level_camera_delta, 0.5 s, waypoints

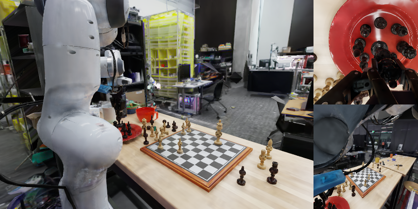R -223 295 923, 1 100 1, -67 0 74, 27. Camera 431, -1 26 97, 100 3 0

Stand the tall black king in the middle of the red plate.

R498519508499502501473
